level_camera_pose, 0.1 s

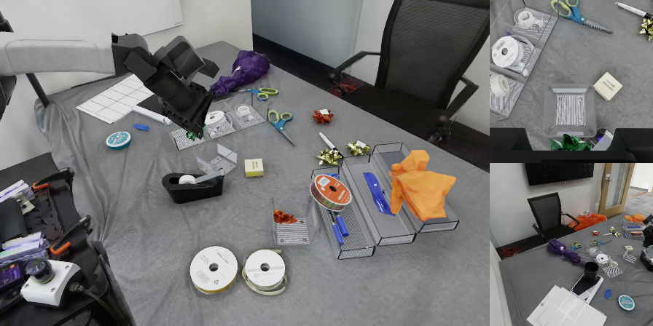R -152 461 632, 36 83 42, 74 2 -67, 28. Camera 624, -4 67 74, 100 6 0
R462615408536583542574502433028

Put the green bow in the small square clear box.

R463614408537583542574501432024
